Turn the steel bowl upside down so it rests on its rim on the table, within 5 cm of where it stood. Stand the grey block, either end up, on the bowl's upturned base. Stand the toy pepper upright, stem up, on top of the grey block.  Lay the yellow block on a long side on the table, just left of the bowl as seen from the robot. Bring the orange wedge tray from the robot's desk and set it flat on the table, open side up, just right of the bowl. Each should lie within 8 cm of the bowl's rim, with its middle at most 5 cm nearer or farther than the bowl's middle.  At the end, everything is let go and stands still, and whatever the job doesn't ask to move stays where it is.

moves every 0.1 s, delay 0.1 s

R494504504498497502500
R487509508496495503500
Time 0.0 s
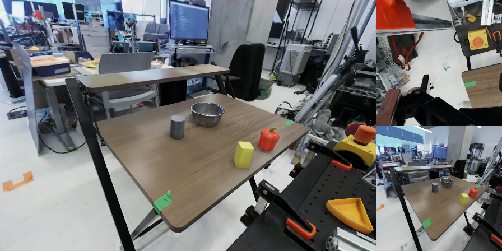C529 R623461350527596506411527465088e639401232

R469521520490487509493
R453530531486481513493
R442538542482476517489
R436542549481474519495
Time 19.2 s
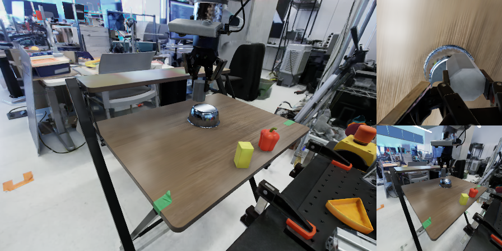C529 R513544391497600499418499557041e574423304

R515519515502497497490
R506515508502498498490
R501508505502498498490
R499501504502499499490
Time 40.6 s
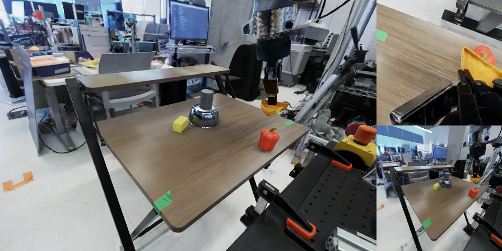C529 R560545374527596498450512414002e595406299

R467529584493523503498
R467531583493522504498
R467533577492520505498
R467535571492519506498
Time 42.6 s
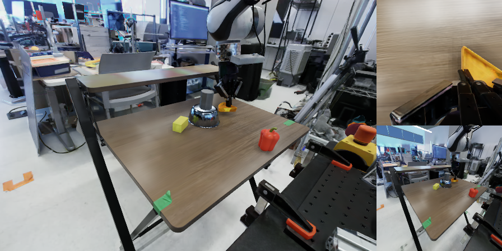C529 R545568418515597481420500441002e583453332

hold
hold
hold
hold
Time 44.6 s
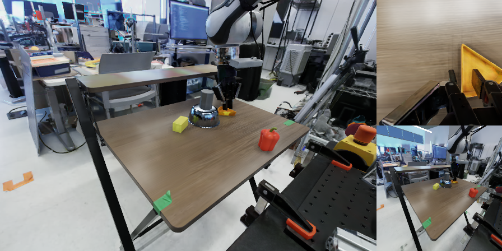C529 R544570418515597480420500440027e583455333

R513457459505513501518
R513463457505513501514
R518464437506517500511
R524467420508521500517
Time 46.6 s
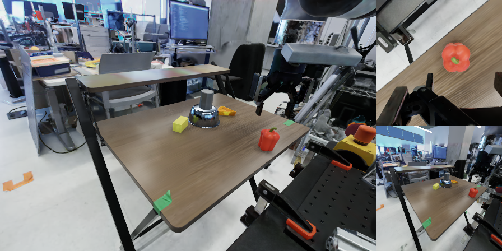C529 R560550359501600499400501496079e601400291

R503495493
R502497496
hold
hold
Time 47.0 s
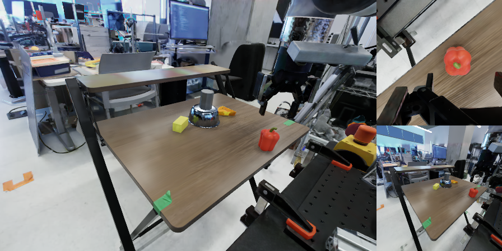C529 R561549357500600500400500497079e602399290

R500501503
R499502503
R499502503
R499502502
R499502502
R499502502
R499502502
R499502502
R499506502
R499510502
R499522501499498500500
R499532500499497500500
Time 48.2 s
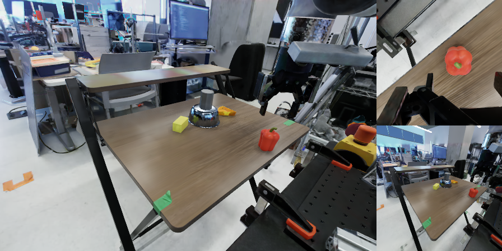C529 R561550357501600501400501497079e601400291

R499540499499496500500
R499543499499496501500
R499538501499497501500
R499531502
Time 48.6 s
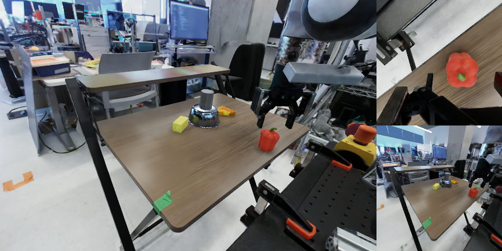C529 R561561356501600501400502494079e596404296

R498520503
R498513503
R498506502
R498503501
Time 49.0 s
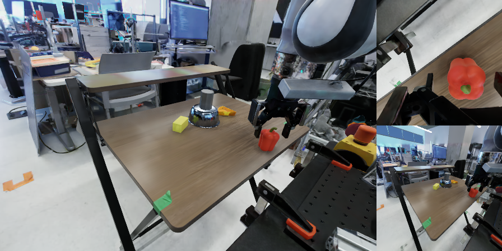C529 R561566357502600501400502493079e592407300

R499502501499499502460
R499502500499499502460
R499502500499499502460
R500502500499499502460
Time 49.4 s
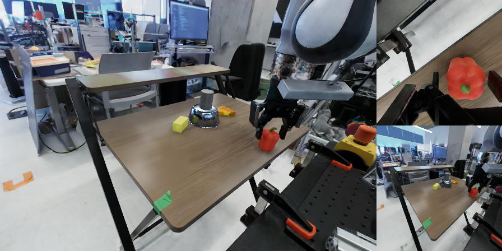C529 R561566357502600501400502493056e592407300

R500502500499500502460
R500501500499500501460
R500495500499500500460
R500490499500499500460
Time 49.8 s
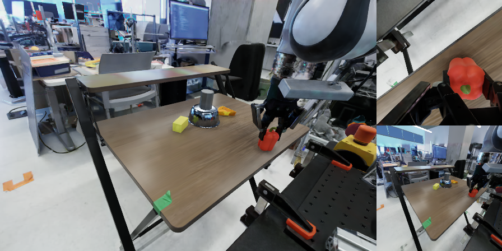C529 R561566357500600500400500493042e593407300

R495473504500497500460
R490456508499496500490
R480440517499492499490
R473431524499488499490
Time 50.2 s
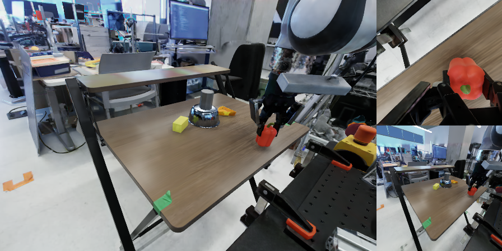C529 R558562359499600501400499491042e594406299

R464432533499485498490
R458439539499483498490
R451450546500482497490
R447460550500482497490
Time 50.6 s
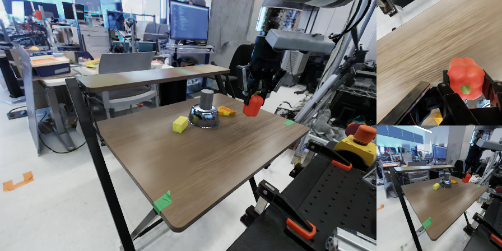C529 R545541372496600500403497475042e597403296

R445473553500483496490
R445483556500484495490
R452495552499486495490
R459501548500488495490
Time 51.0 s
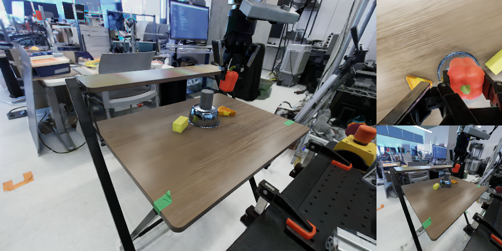C529 R528532386496600500409496460042e592408301

R470507539500491495490
R478509531500493495490
R488509520500495495490
R495507512500497495490
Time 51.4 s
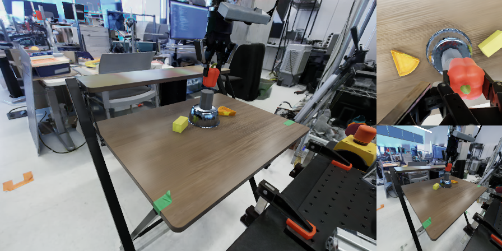C529 R519535395496600500412496453042e585416308

R501503507500498495490
R504499503500499495490
R505496502500499496490
R505496501500499496490
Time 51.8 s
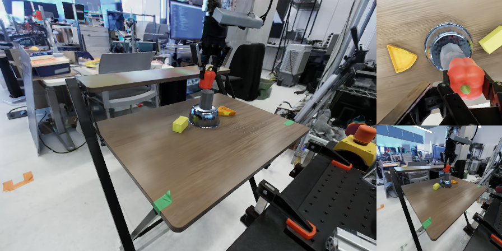C529 R517536397496600500412497452042e584419310

R505496501500499496490
R504497500500499496490
R502498500
hold
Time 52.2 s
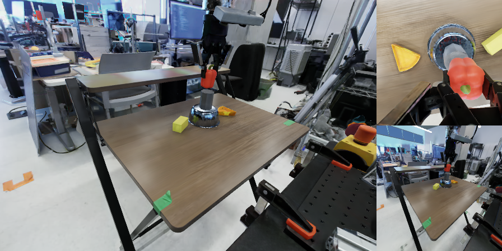C529 R519535397500600499413499450042e584419310

hold
hold
hold
hold
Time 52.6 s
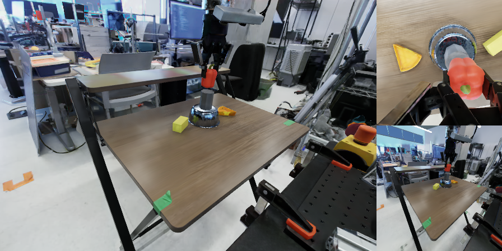C529 R519535397500600499413500451042e584419310

hold
hold
hold
R500501500
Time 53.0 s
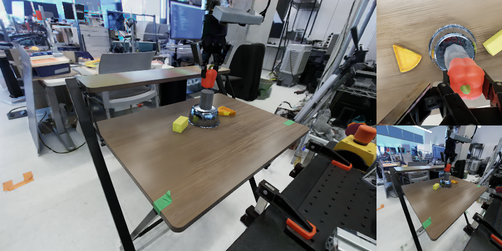C529 R519535397501600499413500451042e583419310

R500503500
R500507501
R500510501
R500510502
R499509503
R498506504501500501540
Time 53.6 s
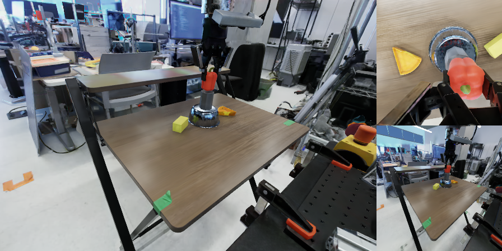C529 R519538396501600498413500451042e583420311

R498503504502500501540
R498502504502500502540
R498502503502500502539
R498496503502500502530
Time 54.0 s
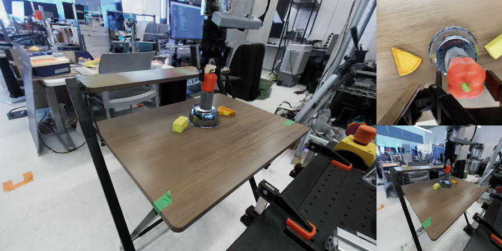C529 R519538397501600499413501451068e583420311

R499490503502500501520
R501474500501500501511
R502458498
R509447489
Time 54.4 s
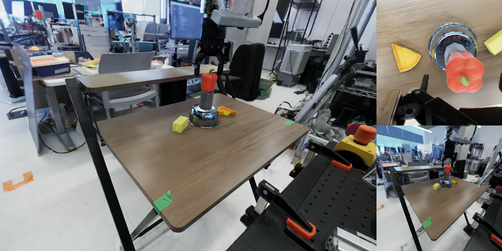C529 R518535398500600500413500451088e584419310

R516441481
R521447475
R524457470
R523471471
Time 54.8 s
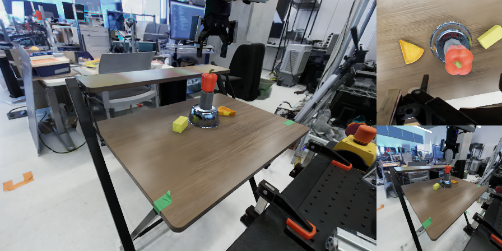C529 R519521397500600501413500451088e587414306

R520481474
R516490479
R512495483
R509497486
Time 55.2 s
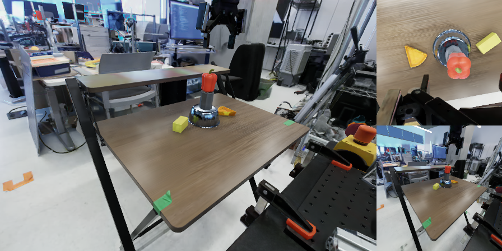C529 R523516392500600500413500451088e591409302

R507497488
R507497489
R506496491
R504496494
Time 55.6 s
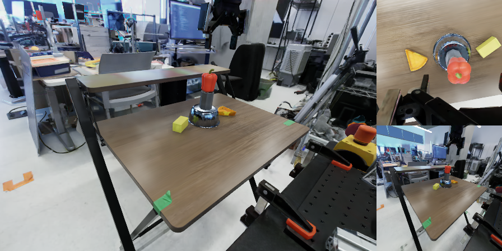C529 R524516390500600500413500451088e592408301

R503497497
hold
hold
R499502503
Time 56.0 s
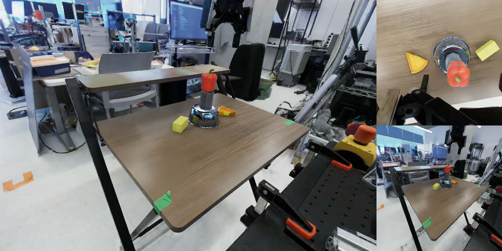C529 R525515389500600499413500451088e593406299

R498502503
R498502503
R498502503
R498502503
R498502503
R498502503
R498502502
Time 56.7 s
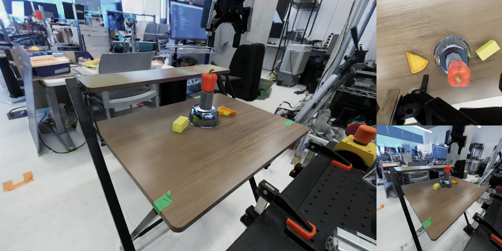C529 R525515389500600500413500451088e593406299

R498502502
R498501502
R499500502
R499500502
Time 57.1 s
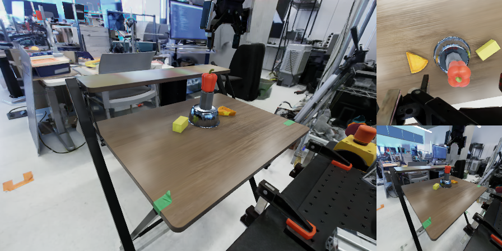C529 R525515389500600500413500451088e593407299

R499499502
R499499502
hold
hold
hold
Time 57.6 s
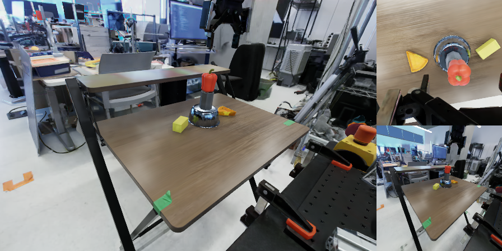C529 R525515390500600500413500451088e593407300

hold
hold
hold
hold
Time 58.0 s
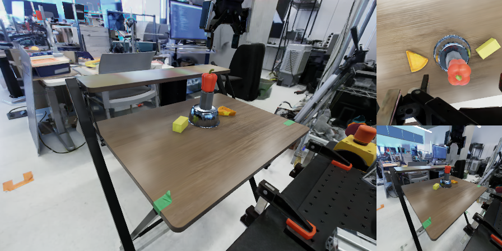C529 R525515390500600500413500451088e593407300

hold
hold
hold
hold
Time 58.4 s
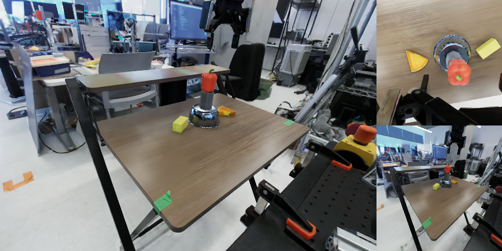C529 R525515390500600500413500451088e593407300

hold
hold
hold
hold
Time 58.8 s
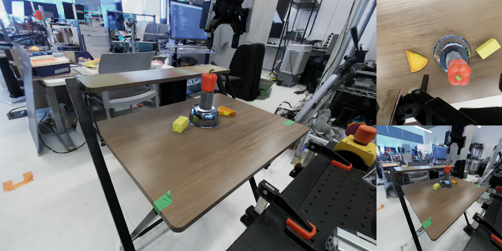C529 R525515390500600500413500451088e593407300

done
